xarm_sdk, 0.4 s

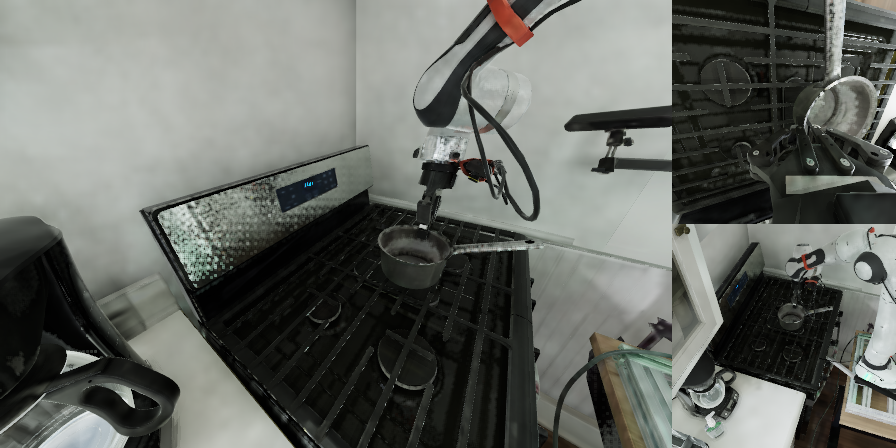R 469 -210 164, 1 27 -96, 1 96 27, 8. Camera 366 275 444, 53 -70 -48, -81 -59 -4
arm.set_servo_cartesian([469.0, -209.8, 163.6, 164.1, 0.3, 179.0])
arm.set_gripper_position(74)

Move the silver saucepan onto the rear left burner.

arm.set_servo_cartesian([469.0, -209.8, 168.1, 164.0, 0.1, 179.0])
arm.set_gripper_position(0)
